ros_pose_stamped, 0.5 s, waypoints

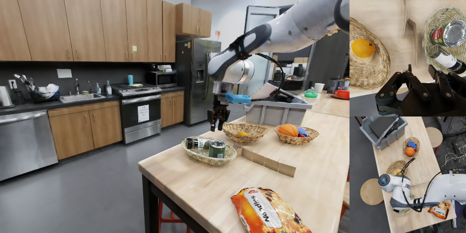R 631 -28 93, -7 14 -99, -16 98 15, 51. Camera 66 493 403, 84 -44 -32, -46 -89 1
pose: {position: {x: 0.6311, y: -0.0278, z: 0.0934}, orientation: {x: 0.080, y: -0.994, z: -0.073, w: 0.029}}
gripper: {position: 0.0507}

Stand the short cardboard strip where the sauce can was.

pose: {position: {x: 0.6450, y: -0.0281, z: 0.0894}, orientation: {x: 0.082, y: -0.994, z: -0.074, w: 0.013}}
gripper: {position: 0.0499}
